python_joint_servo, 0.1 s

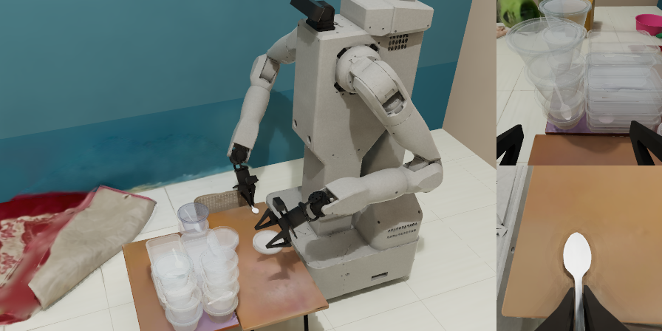R joints -9 -57 65 97 -9 1 34, 280 -145 13, -5 70 -71, 100 6 0, 8. L joints -37 7 12 -128 10 24 4, 406 319 263, 93 3 -37, 2 -100 -1, 89. Camera 881 1503 1408, -28 -78 -56, -94 34 0
right.servo_j([-0.163, -0.996, 1.127, 1.696, -0.150, 0.024, 0.597])
right.gripper.move(0.008)
left.servo_j([-0.642, 0.114, 0.201, -2.236, 0.169, 0.415, 0.078])
left.gripper.move(0.089)

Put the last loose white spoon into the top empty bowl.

right.servo_j([-0.181, -1.016, 1.118, 1.754, -0.163, -0.022, 0.615])
right.gripper.move(0.001)
